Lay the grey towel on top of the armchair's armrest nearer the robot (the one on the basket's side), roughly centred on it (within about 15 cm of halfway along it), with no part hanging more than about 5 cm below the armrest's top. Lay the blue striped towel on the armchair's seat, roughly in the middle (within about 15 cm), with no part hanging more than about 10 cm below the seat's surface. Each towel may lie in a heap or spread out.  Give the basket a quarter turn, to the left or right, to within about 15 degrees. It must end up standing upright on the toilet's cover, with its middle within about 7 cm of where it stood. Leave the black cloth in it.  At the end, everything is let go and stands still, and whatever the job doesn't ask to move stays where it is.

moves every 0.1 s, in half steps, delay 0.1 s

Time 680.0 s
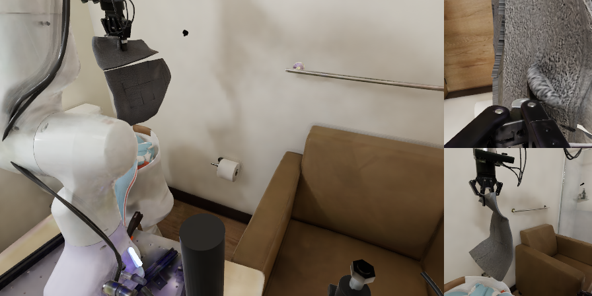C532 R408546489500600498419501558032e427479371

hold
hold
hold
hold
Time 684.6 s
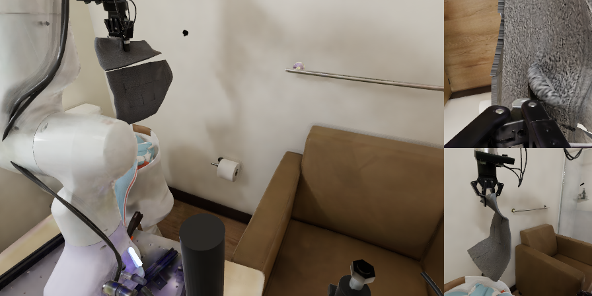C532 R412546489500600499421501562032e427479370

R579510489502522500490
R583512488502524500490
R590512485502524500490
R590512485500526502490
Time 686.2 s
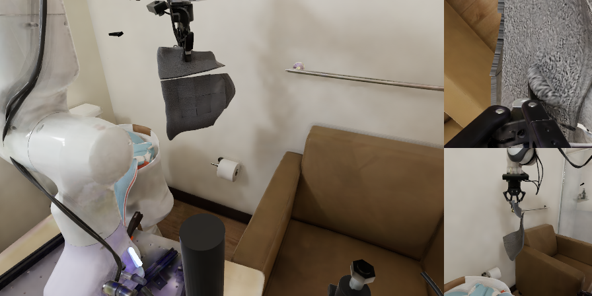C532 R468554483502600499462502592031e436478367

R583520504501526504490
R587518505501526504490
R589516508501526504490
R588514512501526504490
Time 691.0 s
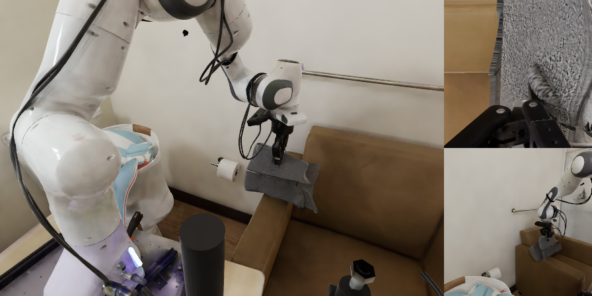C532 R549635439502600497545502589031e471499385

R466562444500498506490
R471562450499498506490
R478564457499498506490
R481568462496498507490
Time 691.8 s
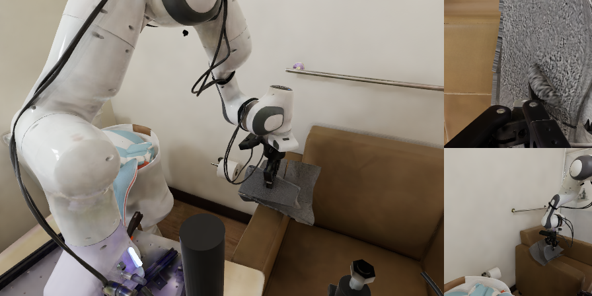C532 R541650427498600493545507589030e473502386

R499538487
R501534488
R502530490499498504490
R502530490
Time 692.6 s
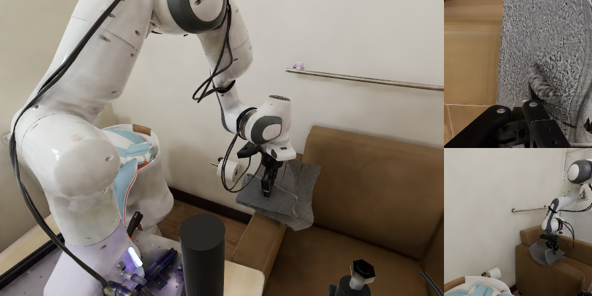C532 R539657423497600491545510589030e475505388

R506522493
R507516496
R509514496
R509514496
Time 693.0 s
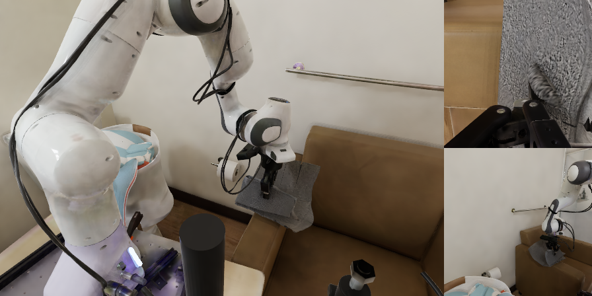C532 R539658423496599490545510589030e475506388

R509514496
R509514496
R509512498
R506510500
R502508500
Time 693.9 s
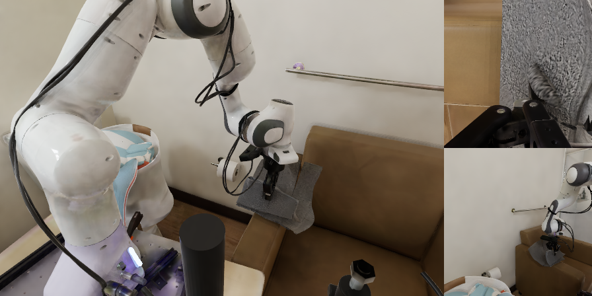C532 R540660423495599490544511589030e476507389

R496504501
R496504501
R494504500
R494504500
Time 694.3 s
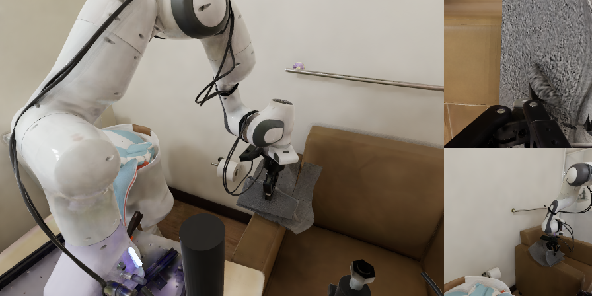C532 R541660423495599490544511589030e476507389

R494504499
R494504499
R494504499
R494504500
R494504500
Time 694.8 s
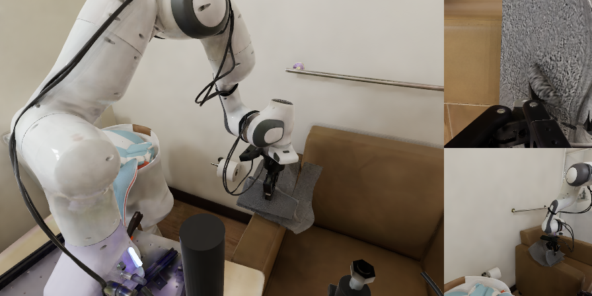C532 R541660423495599490544511589030e476507389

R494504499
R494504499
R494504500
R494504500
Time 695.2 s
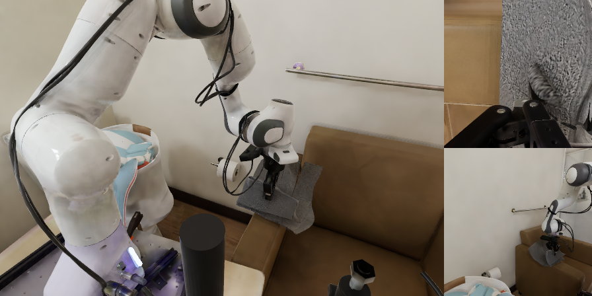C532 R541660423496599490544511589030e476508389

R494504500
R494504499
R494504499
R494504499
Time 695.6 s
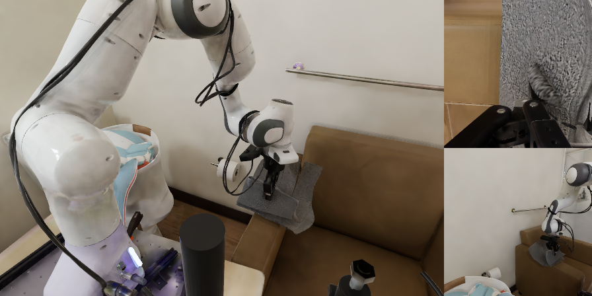C532 R541660423496599490544511589030e476508389

R494504500
R494504500
R494504500
R494504499
R497500497498500500514
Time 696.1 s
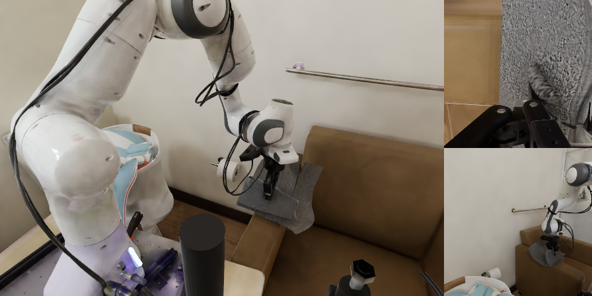C532 R541660423496599490544511589030e476508389

R500496494498500500505
R500496494498500500540
R499496496500500500534
R498494500500500500532
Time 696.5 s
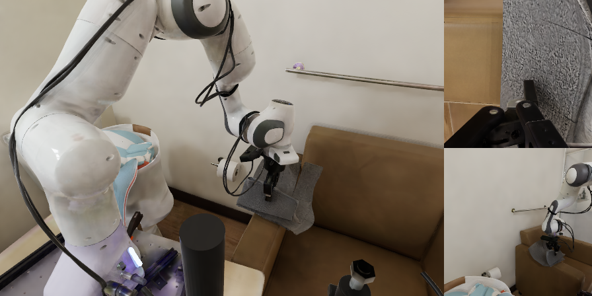C532 R541660422496599489544512589043e476508389

R498492501500500500522
R497490503500500500512
R498488501
R498488501
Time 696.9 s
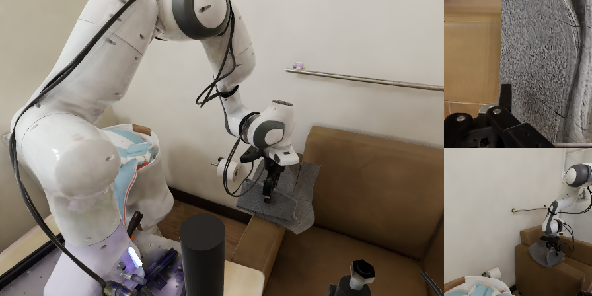C532 R541661422496599489544512589070e477508389

R496490501
R496490499
R496490499
R496490499
R497492497
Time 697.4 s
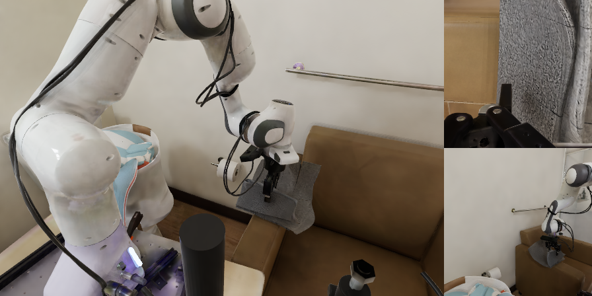C532 R541660422496599489544512589070e476508389

R497496497
R495468497
R495440497
R495398497500500500507
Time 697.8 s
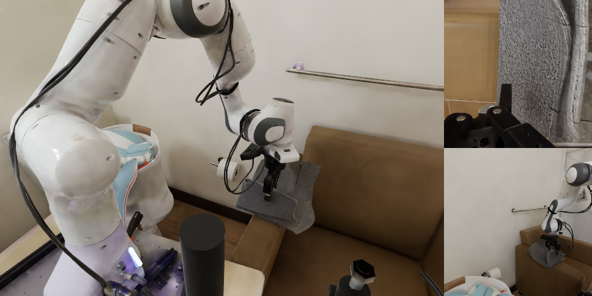C532 R541658423495599489544512589070e475506388

R492368498500500500507
R491348496500500500509
R487340493
R487342493499500498507
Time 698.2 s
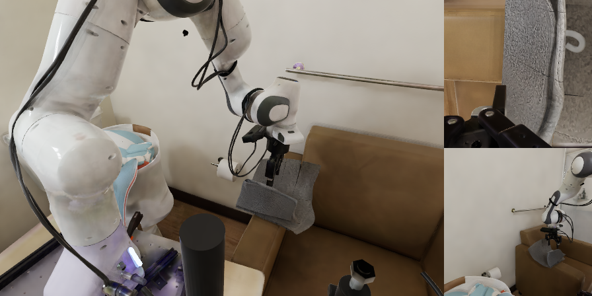C532 R542640424494599490544512589079e469497383

R488348491499502498505
R487368493499502498506
R490386491
R494430492
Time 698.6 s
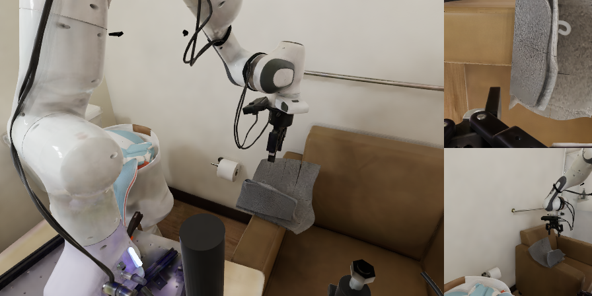C532 R540616424494599490543511589086e461487374

R498468491
R500498492497502495500
R503510495495502495500
R505512495495502495500
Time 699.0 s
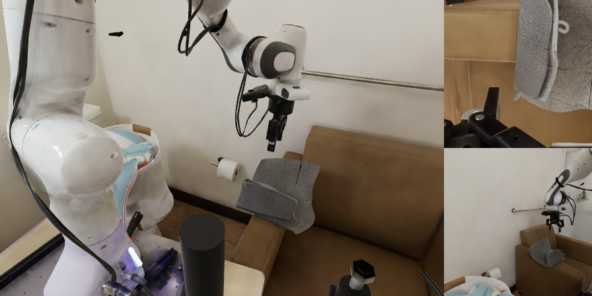C532 R539609423493599491543511589087e457484370

R508508500
R509506504
R511504505
R509504504
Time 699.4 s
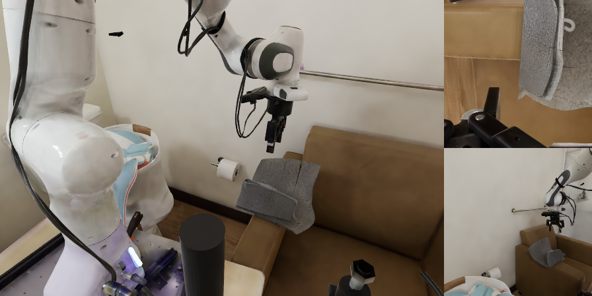C532 R539610423495599489544512589087e457484370

R508504502
R504504501
hold
hold
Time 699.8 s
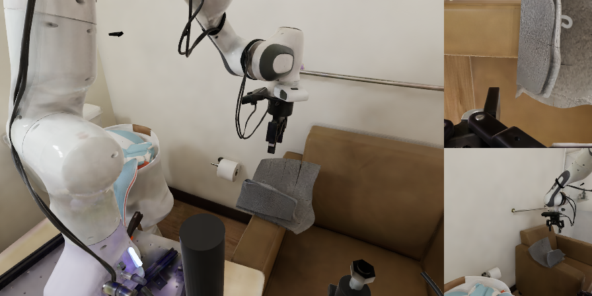C532 R540610423496599489544512589087e457484371

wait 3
R499498504500498500500e500500500
R489500510501494502500e498500501
R477500519503486505500e493498502
R462502530504476507500e489498503
R443504537505466512500e485496502
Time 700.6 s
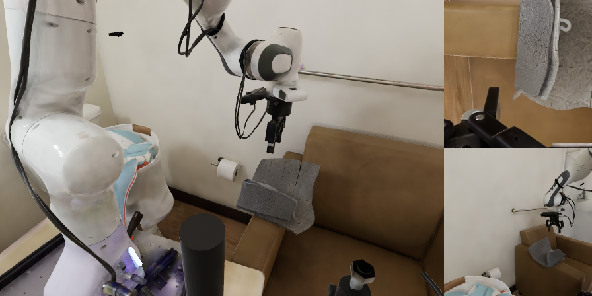C532 R539610424496599489542512590087e457484371

R425508545509458515500e481494501
R405510551510450519500e477492501
R389508555513444522500e472490497
R374506557515438522500e468488494
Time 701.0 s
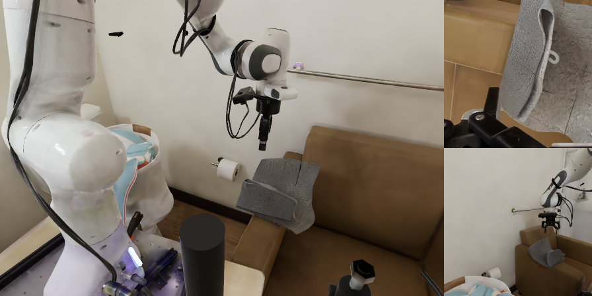C532 R530612431494599489521512597087e455484373

R362502556517432525500e463484491
R353498554518428525500e460482486
R343496550520424526500e459480482
R337496544520420526500e458480479
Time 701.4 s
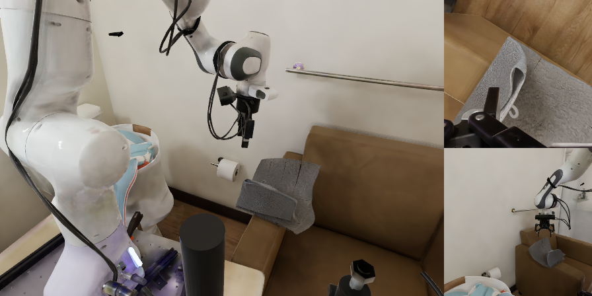C532 R512615441487599491486507599087e451484375

R332496537522418526500e458480477
R330494530522416528500e459480475
R327494523524416529500e459482475
R327492515524416529500e459482473
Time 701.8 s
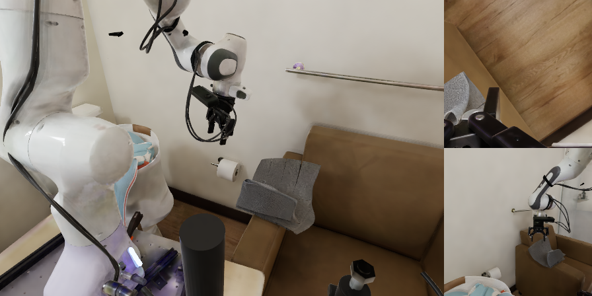C532 R489616449480598492447496585087e445482375

R329492507524416527500e462482470
R331490499526418527500e463482468
R337488492526420527500e465482467
R345488486526422527500e469482466
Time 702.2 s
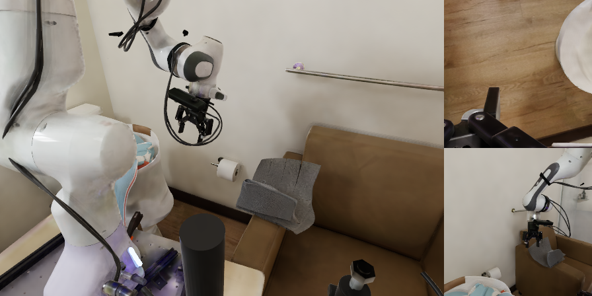C532 R464618452472596490418481554087e439481374

R353486480526426527500e472484464
R362486476524430527500e476484465
R371486472525434525500e478486466
R380484470523440524500e480486464
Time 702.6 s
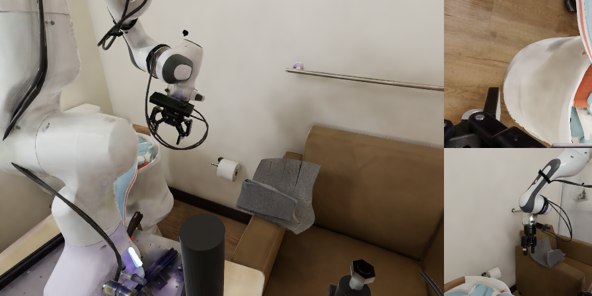C532 R444618451466593488407468517087e435480372

R390484469521446524500e482486465
R402484470519452521500e486488466
R415484471517458521500e489488468
R428482474516466518500e491490469
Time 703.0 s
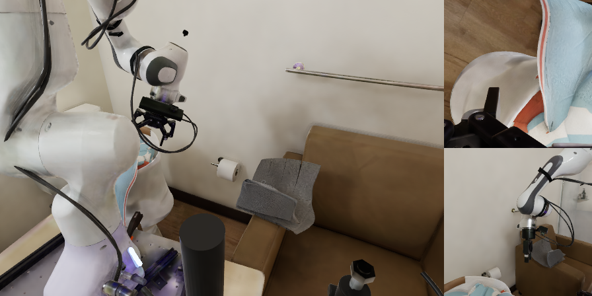C532 R429619447462591485409460488087e432479370

R444482478515474516500e495490472
R459482482511482513500e497490472
R472482487507490512500e500492475
R480482491506496510500
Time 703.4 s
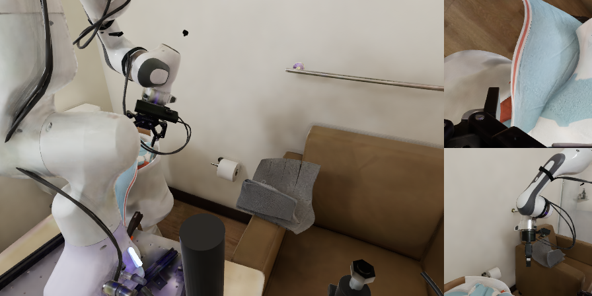C532 R422619445460590484413457474087e431478369

R483482492506498510500
R483482492504498509500
R483482492504498509500
R487484493504500507500
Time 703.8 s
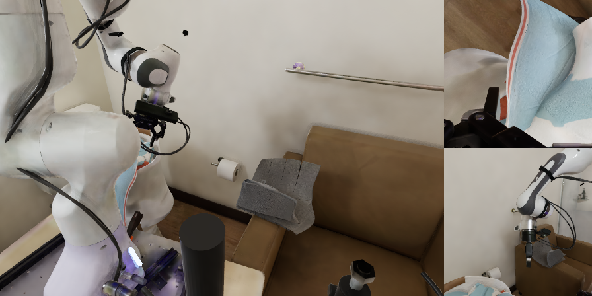C532 R421619445459590484414456473087e431478369

R493488494
R499492496
R502496499
hold
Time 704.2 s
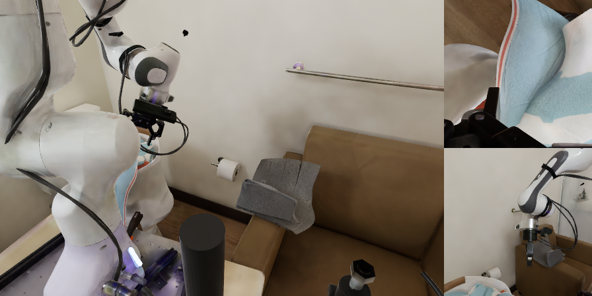C532 R420616444457589486415455472087e431477366

hold
R500504502
R500504502
R500504502
R501504502
R501504502
R501504502
R501504502
R501504502
R501504502
R501504502
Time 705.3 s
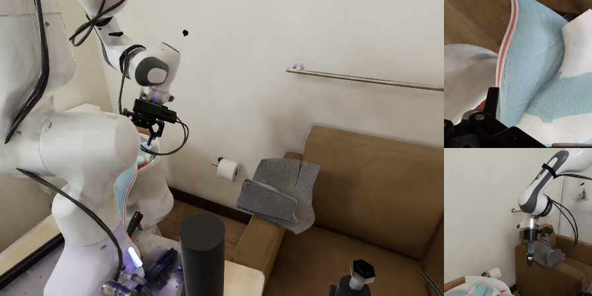C532 R420616444457589486416454472087e431477366

R501502504
R501500504
R501500504
R501498504
R501500504
hold
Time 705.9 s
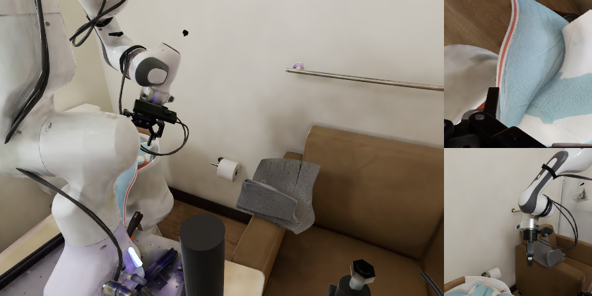C532 R420617444457589486416454472087e431477366

hold
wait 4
R497516503496500509500
R496532507493500519500
R496552509489498528500
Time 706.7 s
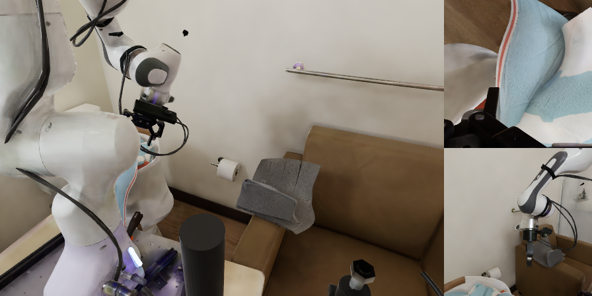C532 R419617444455588486416453473087e431478368

R499564512487498536500
R501572515485498537500
R500574518484498539500
R499572520484496539500
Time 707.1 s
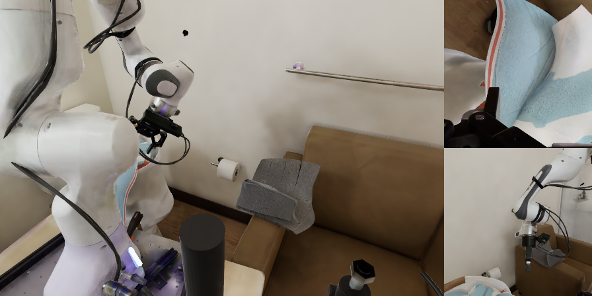C532 R418625445441579482425438476087e433484381

R497570522486496540500
R493570521486496540500
R491570520486498540500
R476570515487498534500
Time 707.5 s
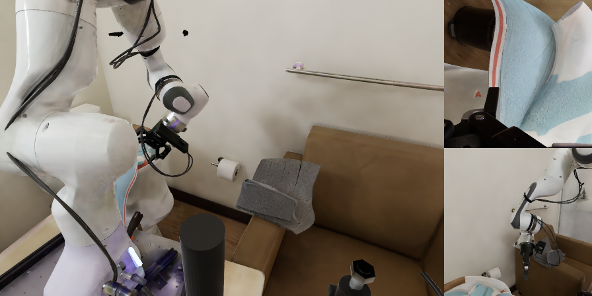C532 R418635447427564476439423480087e438495397

R465568508490498531500
R451558498493496521500
R442548492494496515500
R439536487496498509500
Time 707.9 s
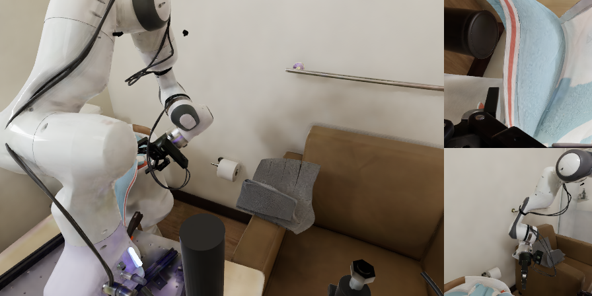C532 R413646447419553474450415484087e443508407

R438530485
R451526484
R459526484
R467524482
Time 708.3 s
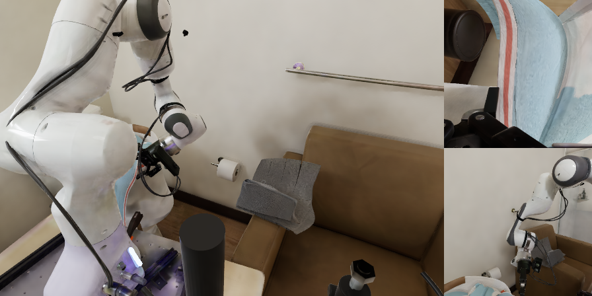C532 R405650446417548473454412485087e442512410

R472520481501498494500
R482514483500498494460
R490510483500498494460
R495506486500498494460
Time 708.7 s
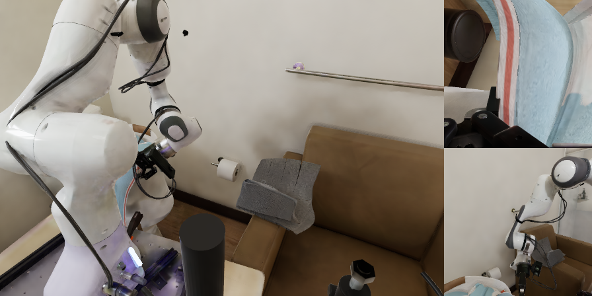C532 R401652445417548473454412484079e441513411

R497504487499498496460
R497504487499498496460
R497504487499498496460
R497502487499498496460
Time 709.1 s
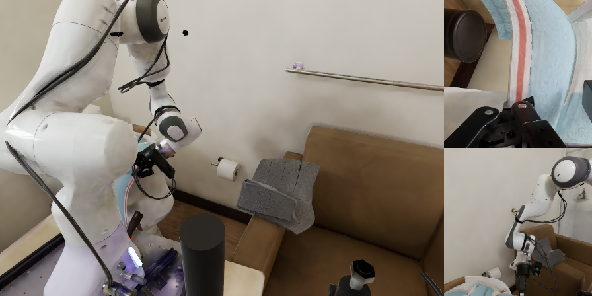C532 R401653445417549473454413484038e440513411

R497500489499498498467
R498498491500500498477
R499496496500500498487
R501496496500500498488
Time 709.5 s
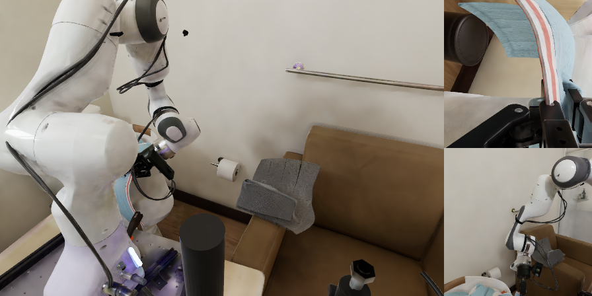C532 R400654444418549472453413485011e440513411

R500496498500500498489
R500496498500500500489
hold
hold
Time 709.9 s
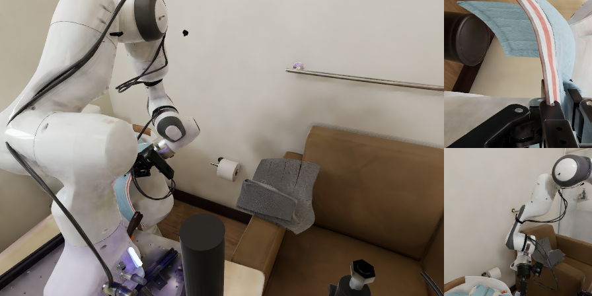C532 R400653444418550472453413484011e440512411

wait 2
R501470504502500490490
R501440511506500483490
R502408517509500473490
R501382521511500466490
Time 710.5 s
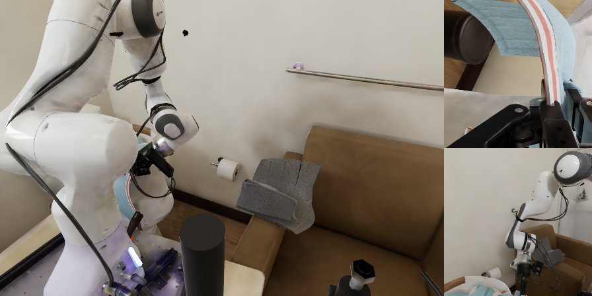C532 R400651445420553473450415482011e438508408

R503368521509500463490
R504362517510500461490
R507364512510502461490
R512366511509502463490
